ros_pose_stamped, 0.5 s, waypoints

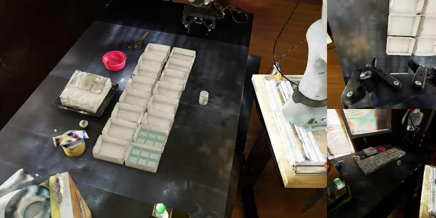R 405 -394 175, 0 -2 -100, 96 -28 1, 87. Camera 580 717 916, -1 -65 -76, -100 1 0
pose: {position: {x: 0.4047, y: -0.3942, z: 0.1745}, orientation: {x: 0.800, y: 0.600, z: -0.004, w: 0.008}}
gripper: {position: 0.0874}

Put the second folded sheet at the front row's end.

pose: {position: {x: 0.4016, y: -0.3868, z: 0.1874}, orientation: {x: 0.802, y: 0.597, z: -0.003, w: -0.001}}
gripper: {position: 0.0876}
